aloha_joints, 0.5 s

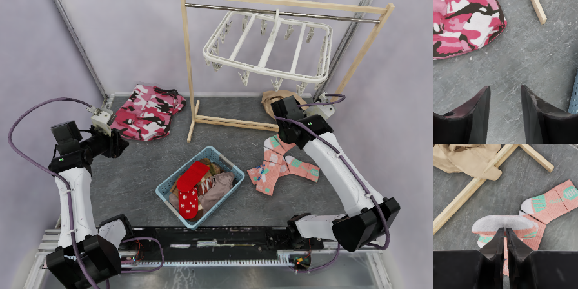R joints 23 72 78 -62 50 65, 298 -296 275, 63 -56 -53, -75 -62 -24, 3. L joints 24 53 52 -35 43 27, 278 312 237, 81 -39 -43, -43 -90 1, 32. Camera -193 1 891, 57 -2 -82, -1 -100 2
[0.423, 0.923, 0.904, -0.615, 0.752, 0.470, 0.37, 0.399, 1.248, 1.355, -1.087, 0.877, 1.137, 0.03]

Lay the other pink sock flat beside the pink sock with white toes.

[0.423, 0.923, 0.904, -0.615, 0.752, 0.470, 0.36, 0.145, 1.257, 1.297, -1.171, 0.832, 1.314, 0.00]
